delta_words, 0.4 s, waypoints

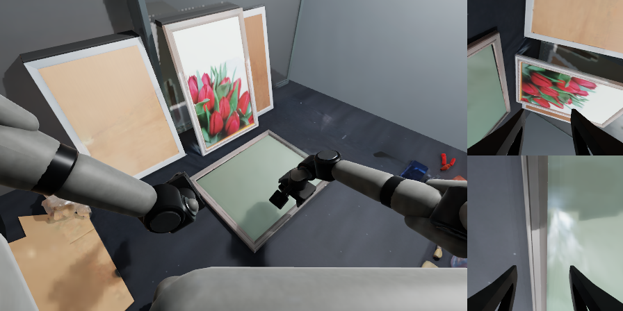R 206 670 437, 5 100 -2, -66 5 75, 47. L -138 497 381, -24 42 88, -44 -85 28, 41. Base. Camera 750, 0 72 69, 100 0 0

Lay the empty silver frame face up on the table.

R right 1 down 3 near 1 tipaway 0 open 1 L down 3 open 1 B500500500
